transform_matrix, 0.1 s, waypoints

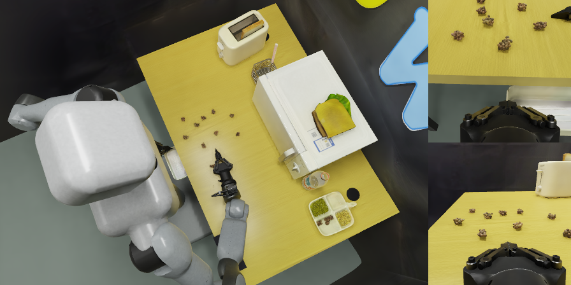R 301 71 5, 10 96 -25, 100 -10 2, 0. L 113 177 -52, 68 -3 -73, 0 -100 4, 1. Camera 163 -211 1361, 10 23 -97, 91 -42 0
right matrix: 0.010 0.995 0.099 0.301 0.254 -0.098 0.962 0.071 0.967 0.015 -0.254 0.005; gripper: 0.000
left matrix: 0.735 -0.002 0.678 0.113 0.027 -0.999 -0.032 0.177 0.678 0.042 -0.734 -0.052; gripper: 0.001

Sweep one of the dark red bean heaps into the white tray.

right matrix: 0.005 0.999 0.035 0.255 0.255 -0.035 0.966 0.093 0.967 0.004 -0.255 0.004
left matrix: 0.735 -0.003 0.678 0.113 0.026 -0.999 -0.033 0.178 0.678 0.042 -0.734 -0.053; gripper: 0.000
